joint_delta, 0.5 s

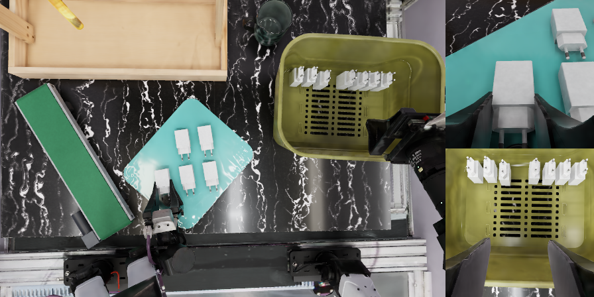R joints -4 75 76 -41 -1 -1, 360 -327 273, 78 -4 -63, -4 -100 0, 56. L joints -72 120 13 78 -79 -28, 227 138 24, 99 14 -9, 13 -99 -2, 36. Camera 313 0 741, 1 -4 -100, -2 -100 4

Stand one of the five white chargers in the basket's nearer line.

R656442395627622551499 L501369496366501510515
